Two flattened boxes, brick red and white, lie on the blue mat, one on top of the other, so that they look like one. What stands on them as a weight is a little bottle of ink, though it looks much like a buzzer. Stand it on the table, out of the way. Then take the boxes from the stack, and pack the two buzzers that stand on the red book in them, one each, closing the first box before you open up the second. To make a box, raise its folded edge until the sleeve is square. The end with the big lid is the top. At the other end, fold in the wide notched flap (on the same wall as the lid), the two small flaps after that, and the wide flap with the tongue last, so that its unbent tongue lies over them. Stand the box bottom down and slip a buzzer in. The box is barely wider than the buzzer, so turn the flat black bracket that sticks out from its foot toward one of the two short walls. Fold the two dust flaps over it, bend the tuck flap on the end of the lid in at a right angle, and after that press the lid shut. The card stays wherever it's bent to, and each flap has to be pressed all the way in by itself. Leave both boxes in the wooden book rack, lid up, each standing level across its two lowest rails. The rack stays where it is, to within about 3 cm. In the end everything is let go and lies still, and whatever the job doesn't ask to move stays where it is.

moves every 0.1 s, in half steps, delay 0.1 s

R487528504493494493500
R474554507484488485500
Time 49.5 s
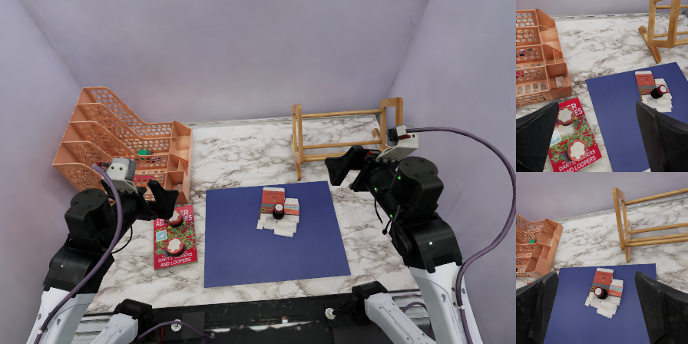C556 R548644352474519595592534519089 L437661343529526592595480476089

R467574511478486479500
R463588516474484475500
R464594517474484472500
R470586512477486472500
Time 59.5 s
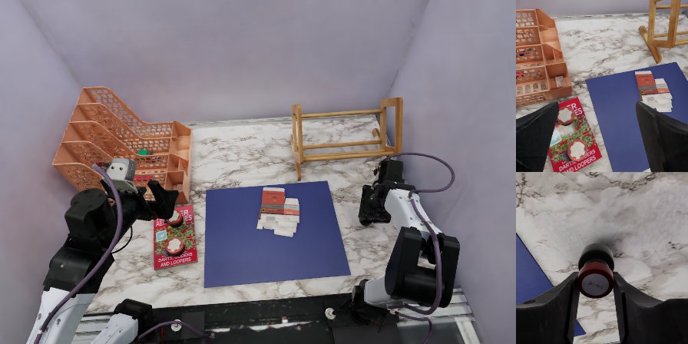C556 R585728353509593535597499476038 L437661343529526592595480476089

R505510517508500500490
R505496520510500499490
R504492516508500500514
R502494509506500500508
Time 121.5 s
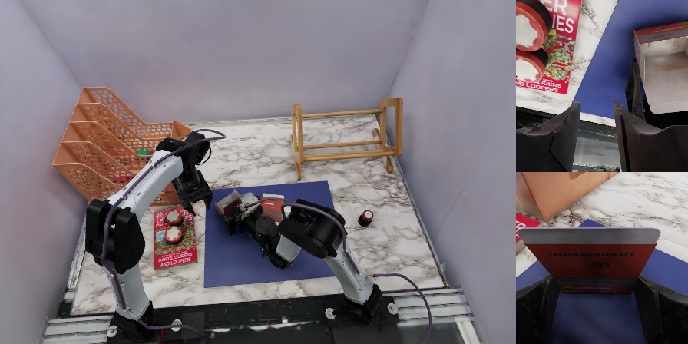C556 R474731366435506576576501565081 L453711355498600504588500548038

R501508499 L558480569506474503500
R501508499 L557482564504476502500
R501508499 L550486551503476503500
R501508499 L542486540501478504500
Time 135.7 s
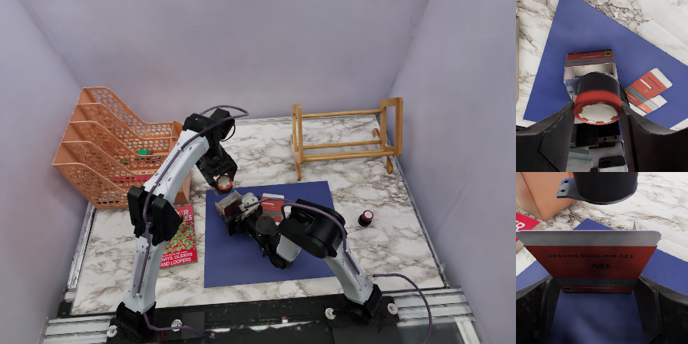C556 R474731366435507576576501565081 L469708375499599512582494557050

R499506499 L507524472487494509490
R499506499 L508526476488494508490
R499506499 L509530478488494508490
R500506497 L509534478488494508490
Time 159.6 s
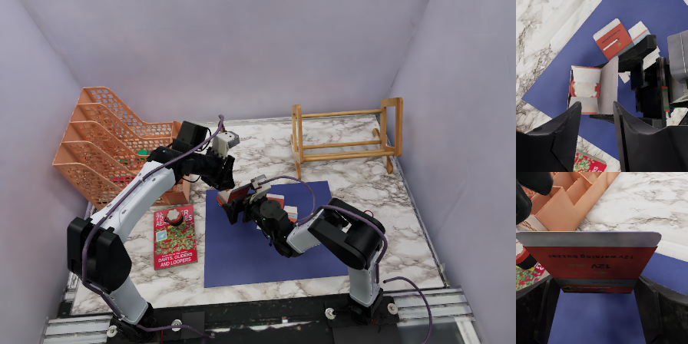C556 R477717367436512576575530559081 L476695369562571534567475430037

R497482503505500506490 L523460498520498489500
R499490501 L519458496516500491500
L514456498516500491500
L511454498513500491500
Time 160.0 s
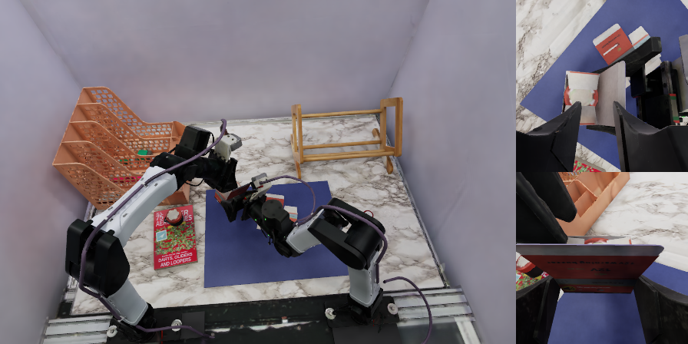C556 R476714367435507576574531560081 L478696369562569537567477430037

R500506500 L512454495512500492500
R500506500 L510454493512502492500
R500506500 L509454492510502493500
R500506500 L509458492510502493500
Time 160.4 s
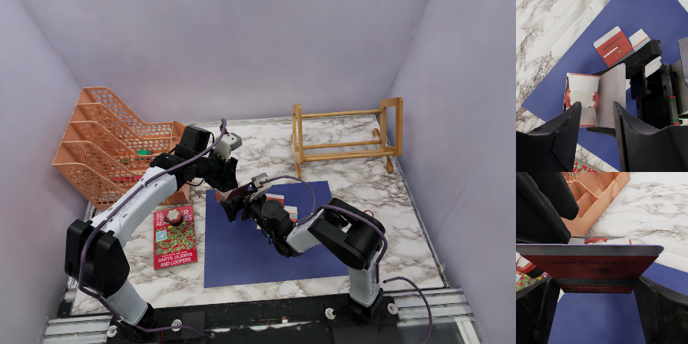C556 R476714367435507576574531560081 L478695369563568538567478430037

R500506500 L507470496507502496500
R501506499 L506486500
R501506499
R501506499 L501504504
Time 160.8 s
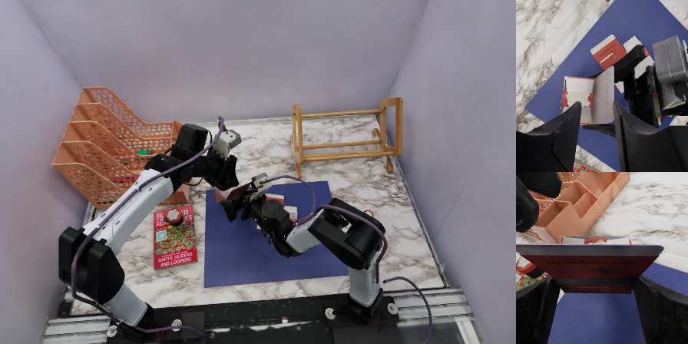C556 R476714367435507576574531560081 L479690368565564541566479428037

R501506499 L501504504
R501506499 L501504504
R501506499 L501504504
R501506499 L501504501
R501504499 L501504504
L501502501
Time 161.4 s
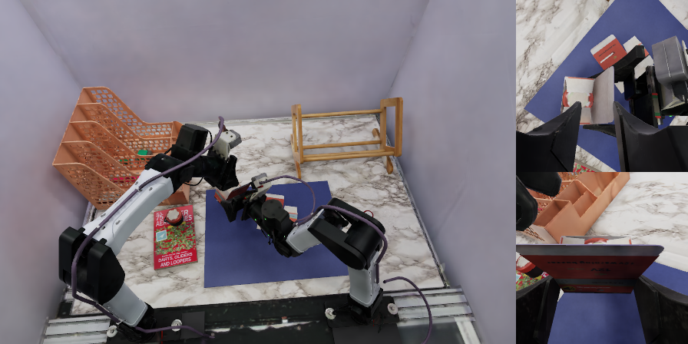C556 R476714367435507576574531560081 L479690368565564541566479428037

hold
hold
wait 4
L507506499490502498500
L516510499485502498500
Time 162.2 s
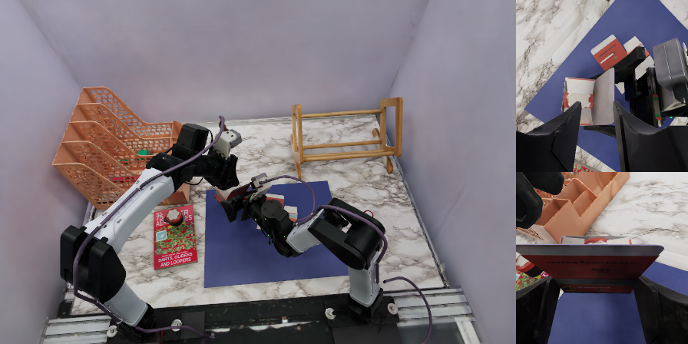C556 R476714367435508576574531560081 L479690369565565541566479428037

L521514499479504498500
L520520495476504498500
L516518488477504499500
L515516489477502499500
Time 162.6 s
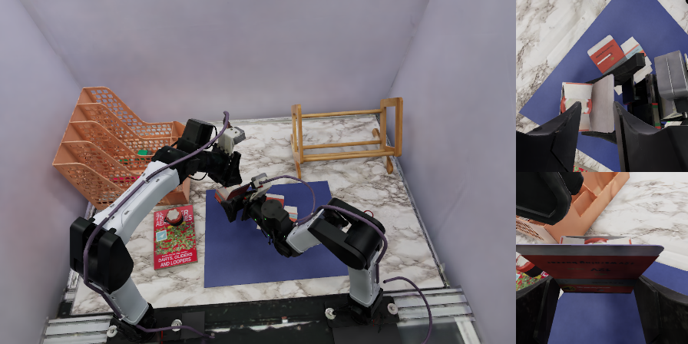C556 R476714367435508576574531560081 L482691370565567536565474429037

L514512492477500499500
L514512495479498501500
L512512492483498499500
L506510486486500499500
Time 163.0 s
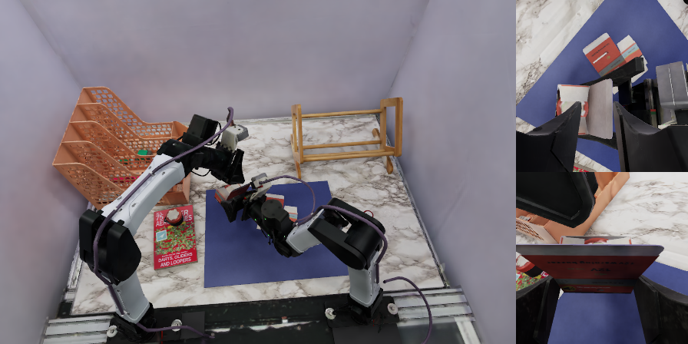C556 R476714367435508576574531560081 L483693371565570531566469431037

L503506486490500498500
L503504489493500498500
L505504493
L505504493
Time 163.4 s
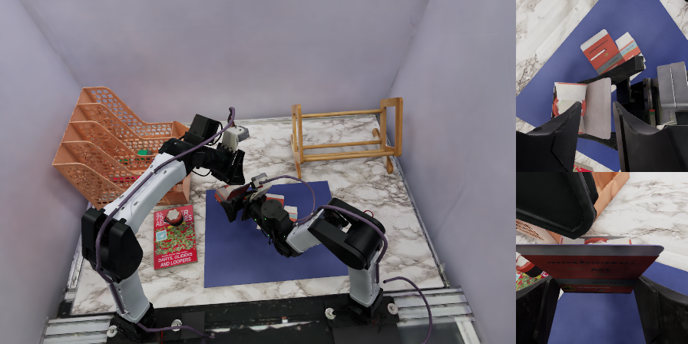C556 R476714367435508576574531560081 L483693371564571529566467433037

L505504493
L503504494
L502504496
hold
